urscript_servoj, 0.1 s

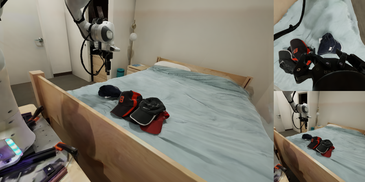R joints 7 19 11 -112 -7 128 55, 574 164 212, -5 -6 -100, 52 85 -7, 88. Camera 30 -496 482, 76 50 -42, 60 -79 14
servoj([0.1152, 0.3393, 0.1892, -1.9546, -0.1304, 2.2270, 0.9551])
rq_move(1)

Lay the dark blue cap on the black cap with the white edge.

servoj([0.1304, 0.3801, 0.1871, -1.9115, -0.1326, 2.2307, 0.9953])
